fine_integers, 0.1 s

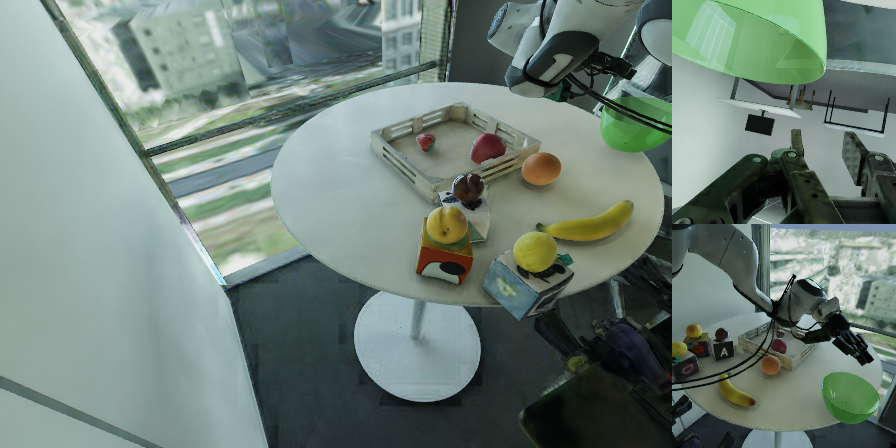R 610 -387 144, -38 -83 -41, 92 -33 -19, 34. Camera 156 509 496, 68 -22 -70, -41 -91 -12
61009,-38696,14422,17937,14340,-13242,3439

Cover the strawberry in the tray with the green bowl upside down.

60299,-39083,12728,17993,14376,-13260,3542
